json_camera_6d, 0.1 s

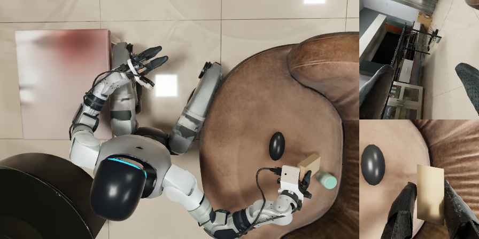R 375 165 924, 56 -51 65, 79 12 -60, 23. L -59 -212 973, 89 -46 -8, 16 15 98, 74. Camera 1546, -4 13 -99
{"right": {"position": [0.375, 0.165, 0.924], "rotation": [-0.226, -0.851, -0.473, 0.795, 0.120, -0.595], "gripper": 0.023}, "left": {"position": [-0.059, -0.212, 0.973], "rotation": [0.436, 0.877, -0.202, 0.159, 0.146, 0.976], "gripper": 0.074}}

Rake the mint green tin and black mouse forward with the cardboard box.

{"right": {"position": [0.440, 0.205, 0.930], "rotation": [-0.194, -0.882, -0.430, 0.713, 0.174, -0.679], "gripper": 0.000}, "left": {"position": [-0.059, -0.212, 0.974], "rotation": [0.436, 0.877, -0.201, 0.159, 0.145, 0.977], "gripper": 0.074}}
